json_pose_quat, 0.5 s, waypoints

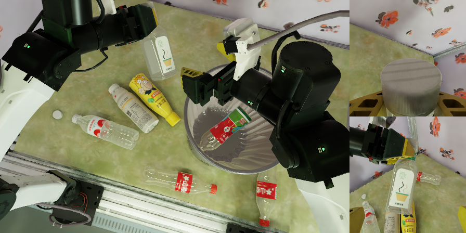R 355 -4 384, 48 80 -35, 81 -56 -17, 92. L 438 139 343, 73 -53 -44, -10 -71 70, 33. Camera 135 0 773, 24 6 -97, 26 -97 1
{"right": {"position": [0.355, -0.004, 0.384], "rotation": [0.326, -0.749, -0.340, -0.466], "gripper": 0.092}, "left": {"position": [0.438, 0.139, 0.343], "rotation": [0.364, 0.841, 0.108, 0.385], "gripper": 0.033}}

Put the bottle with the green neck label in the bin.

{"right": {"rotation": [0.325, -0.750, -0.340, -0.466], "gripper": 0.093}, "left": {"position": [0.436, 0.119, 0.400], "rotation": [0.417, 0.780, 0.110, 0.454], "gripper": 0.014}}
